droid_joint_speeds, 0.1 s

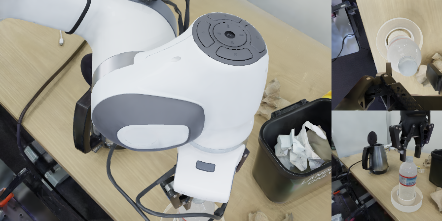R joints -53 -17 14 -142 4 126 63, 340 -274 196, -1 1 -100, 96 -28 -1, 56. Camera 111 -408 792, 43 39 -82, 68 -74 0

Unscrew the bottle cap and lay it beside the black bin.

[0.00, -0.01, 0.01, -0.01, 0.01, 0.00, 0.00, 0.36]
